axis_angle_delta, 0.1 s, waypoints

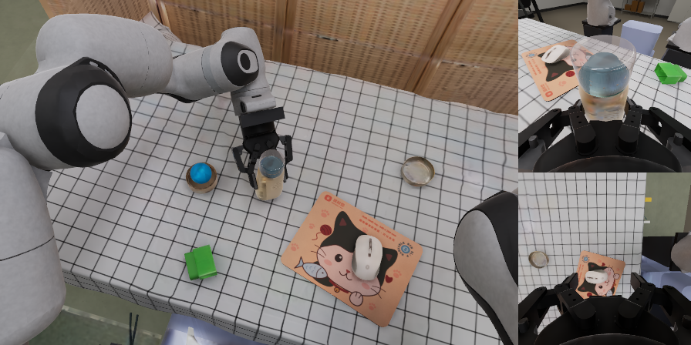R 364 -251 268, 1 -1 -100, -100 0 -1, 85. L 492 115 61, -69 -44 -58, -56 83 4, 58. Camera 111 17 860, 44 14 -89, 30 -95 0

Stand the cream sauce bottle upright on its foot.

right position: 0.0 0.1 0.0; rotation: -0.16 -0.83 -0.54 0.3; gripper: 8.5
left position: 0.9 -0.4 0.2; rotation: -0.94 -0.30 0.16 2.6; gripper: 1.8
